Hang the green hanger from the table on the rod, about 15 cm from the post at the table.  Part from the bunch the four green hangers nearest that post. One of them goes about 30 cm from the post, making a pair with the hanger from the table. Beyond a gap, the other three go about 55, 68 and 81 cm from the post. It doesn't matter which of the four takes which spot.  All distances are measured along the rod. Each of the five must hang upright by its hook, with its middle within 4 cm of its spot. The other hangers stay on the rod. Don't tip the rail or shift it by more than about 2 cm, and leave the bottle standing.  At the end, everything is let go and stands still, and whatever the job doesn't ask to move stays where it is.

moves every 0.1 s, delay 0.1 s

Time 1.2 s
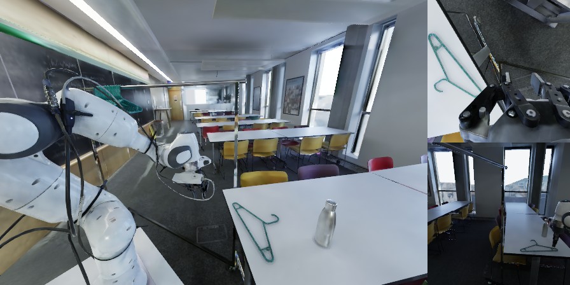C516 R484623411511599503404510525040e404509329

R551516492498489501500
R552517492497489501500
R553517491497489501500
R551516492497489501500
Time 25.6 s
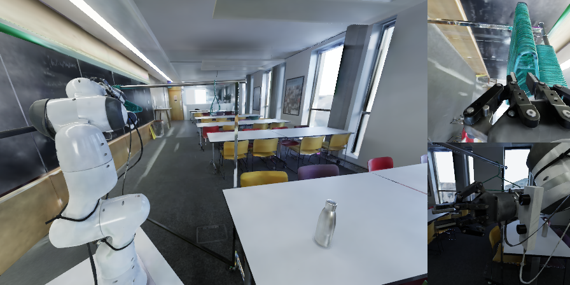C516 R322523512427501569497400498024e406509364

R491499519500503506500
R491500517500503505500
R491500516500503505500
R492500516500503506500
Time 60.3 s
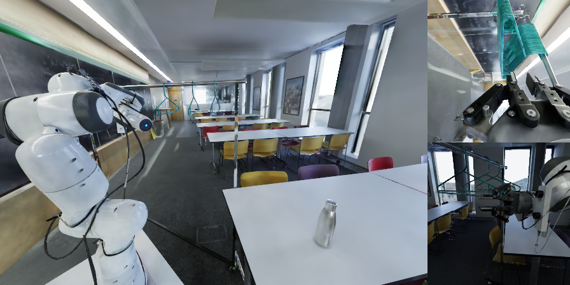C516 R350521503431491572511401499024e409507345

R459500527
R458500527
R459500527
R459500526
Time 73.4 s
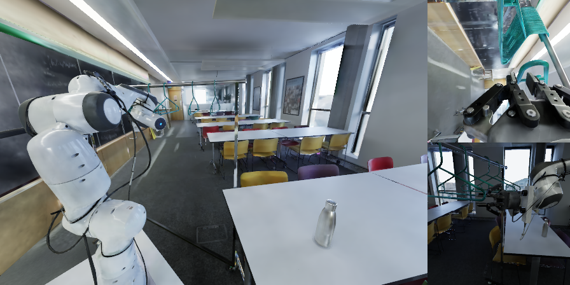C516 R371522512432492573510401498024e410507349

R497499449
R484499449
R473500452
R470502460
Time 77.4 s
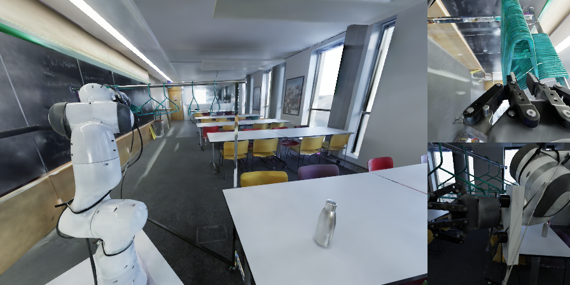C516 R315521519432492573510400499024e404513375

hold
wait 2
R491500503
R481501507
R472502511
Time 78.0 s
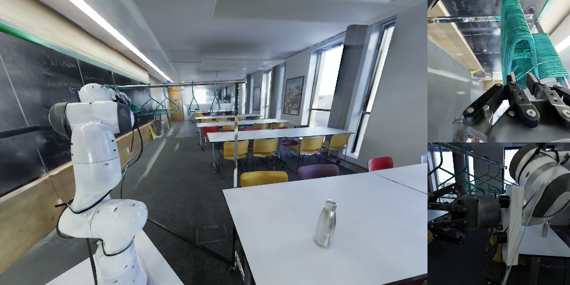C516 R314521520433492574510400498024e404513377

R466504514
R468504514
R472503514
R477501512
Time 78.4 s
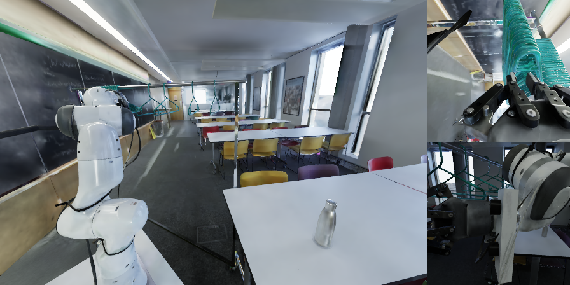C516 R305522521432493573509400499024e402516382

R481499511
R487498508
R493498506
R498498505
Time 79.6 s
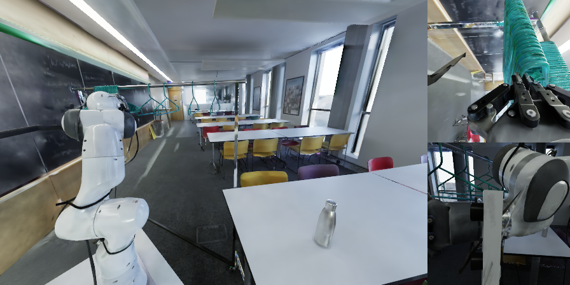C516 R300522524433493574509400499008e399520388

R500500500500499500492
R500500500500499500492
hold
hold
hold
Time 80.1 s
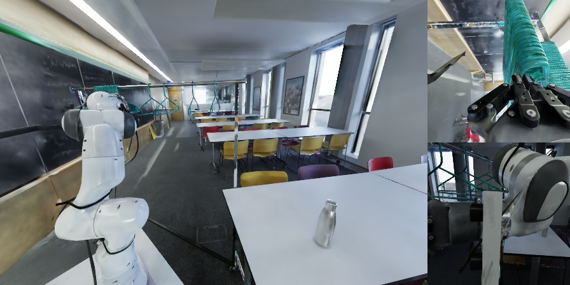C516 R300522524432493573509400499008e399520388

hold
R503494498
R506488496
R510483494
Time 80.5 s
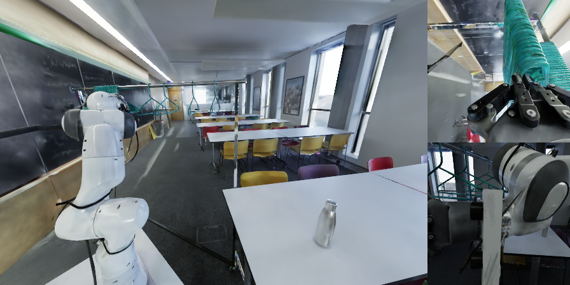C516 R300522524432493573509400499008e399520388

R512479493
R511482492
R508487492
R506492492
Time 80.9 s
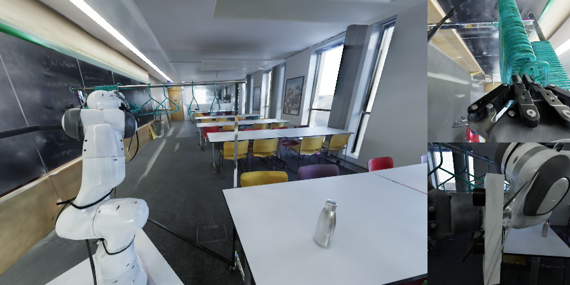C516 R302517524432492573510401499008e400519387

R504496493
R504498494
R504498495
R504498495
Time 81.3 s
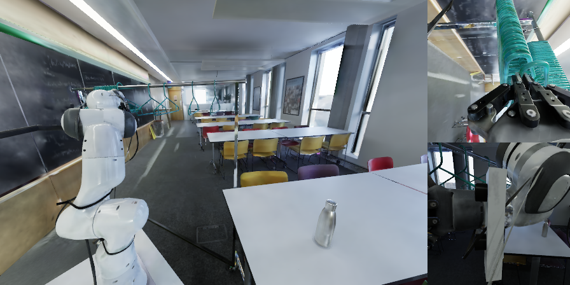C516 R302517523432492573510401499008e400519386

R503499495
R502500495
R501502496
R500502498
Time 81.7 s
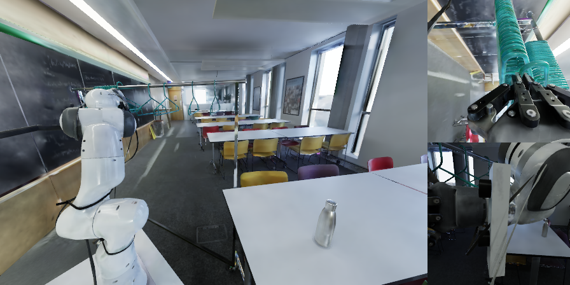C516 R303516522432493573509400499008e400518385

hold
hold
hold
hold
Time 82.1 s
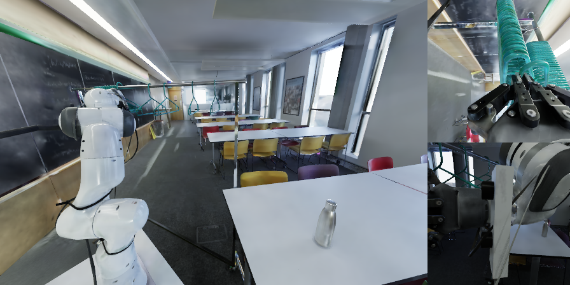C516 R303516522432493573509400499008e401517384

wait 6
R510495497
R521492494
R535492490
R543494485
R543497482
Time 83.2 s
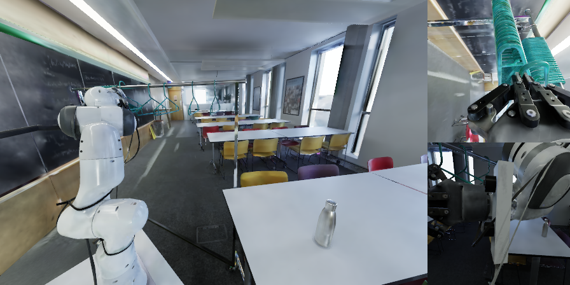C516 R311513522432491573511401498008e403515381

R545502481
R545506480
R544508482
R532507485
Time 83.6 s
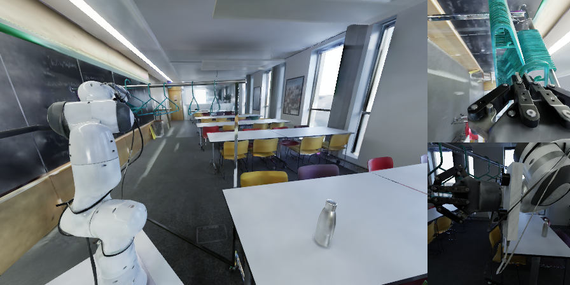C516 R324513520432491573511401498008e406511372

R527511488
R521513491
R520515494
R519513496
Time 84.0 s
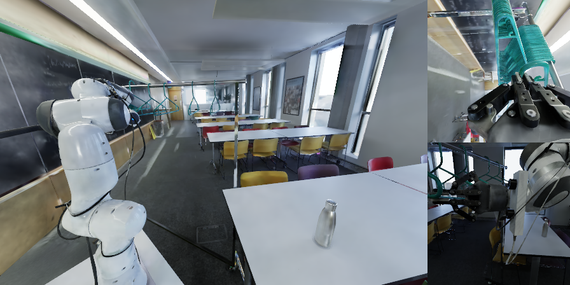C516 R331516518432492573510401499008e406509366

R516510497
R512506496
R507505496
R505506497
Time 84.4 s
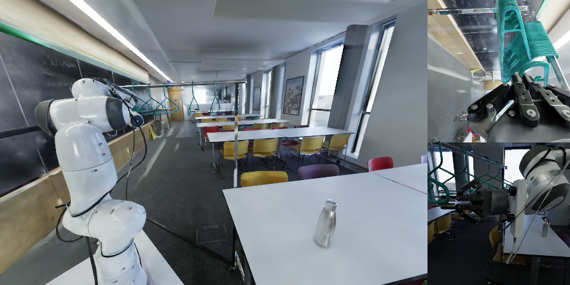C516 R335519519432493573510401499008e407509365

R504507498
R504508499
R504506500
R503504500501501499516
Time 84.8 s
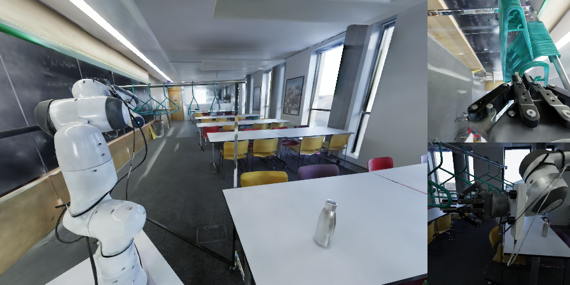C516 R335521519432493573510401500008e407509365

R503503500501501499516
R503503500501501499516
R503502500501501499507
R503501500
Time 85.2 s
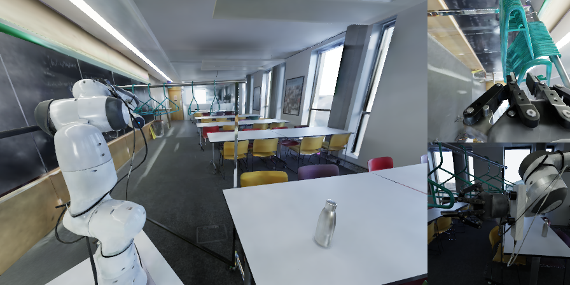C516 R335522519432493573510400500024e407509365

R502500499
hold
hold
hold
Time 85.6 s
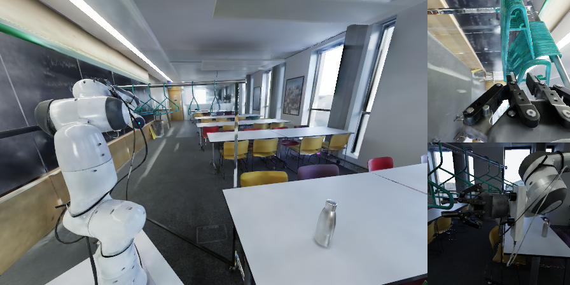C516 R336522519432493573509400499024e407509365

hold
hold
hold
hold
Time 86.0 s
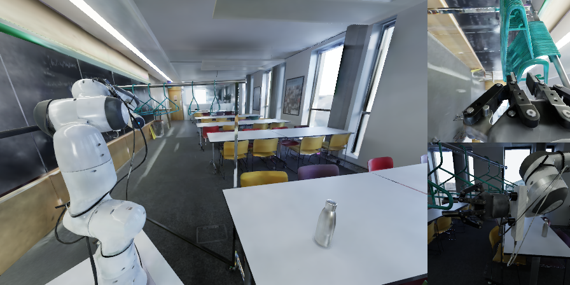C516 R336522518432493573509400499024e407509363

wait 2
R507500491
R514500482
R522500470500500500540
R526500460500500500540
R526500456499500501540
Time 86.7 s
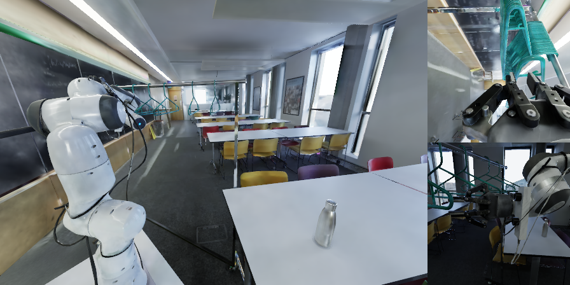C516 R341522514432492573508400497036e407508357

R526500455499500501540
R524500457498499501540
R521501462498499501534
R517502468498499501525
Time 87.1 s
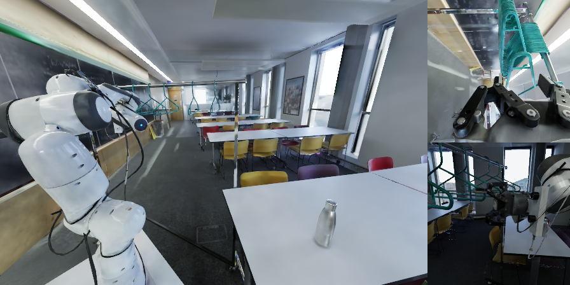C516 R348521504433492574509400497067e405507346

R511503476498498500515
R508503480498498500507
R506503484498498499500
R504502487498498499500
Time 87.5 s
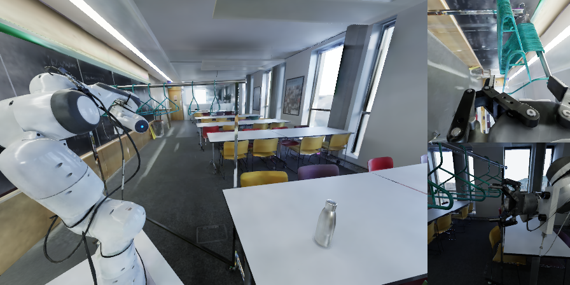C516 R353521497434491574510401497088e404508337

R503502488498498499500
R502502489498497499500
R502502489498497499500
R502502490498497499500
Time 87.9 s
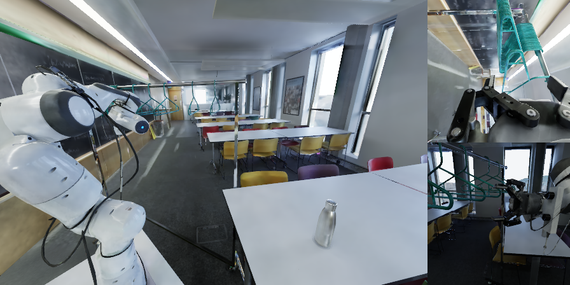C516 R356521494434490574510401496088e404508333

R500502492497498499500
R498502494497498499500
R496501496497497499500
R496501498498497499500
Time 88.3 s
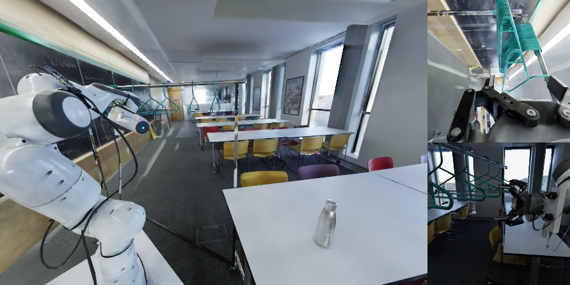C516 R357521493434491574510401497088e404509331

R496501499498497499500
R496502499498498499500
R496501500
R497500500
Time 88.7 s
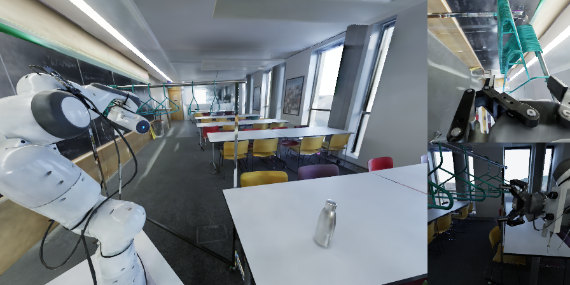C516 R356522492433492574510400498088e404509331

R497500501
R498499501
R498499501
R498498501
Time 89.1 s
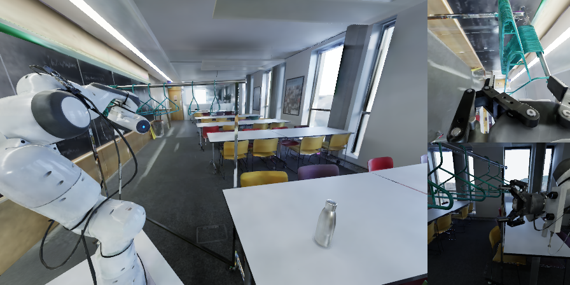C516 R356522492432492573510400499088e404509331

R498498501
R499498501
R499499501
hold
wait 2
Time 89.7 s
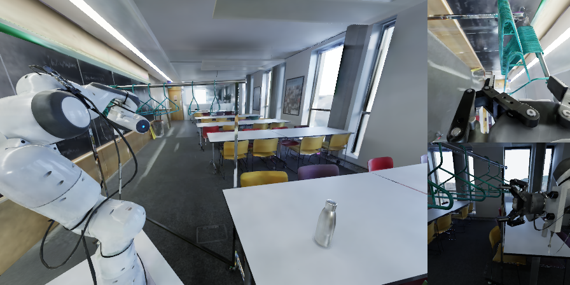C516 R356522492432492573510400498088e404509331

hold
hold
hold
hold
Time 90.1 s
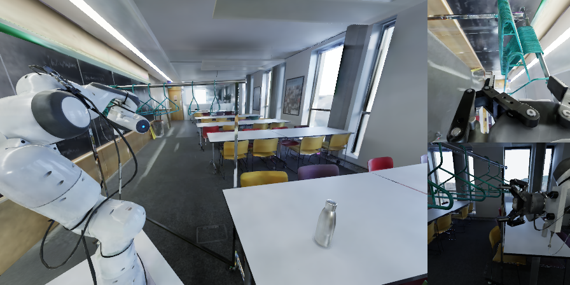C516 R356522492432492573510400498088e404509331

hold
hold
hold
hold
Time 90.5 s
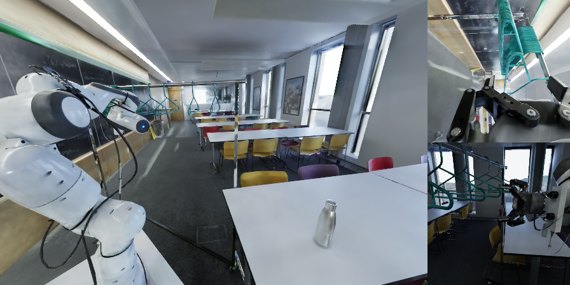C516 R356522492432492573510400498088e404509331

hold
hold
hold
hold
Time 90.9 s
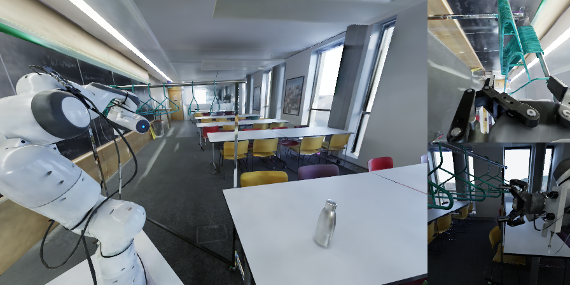C516 R356522492432492573509400498088e404509331

done
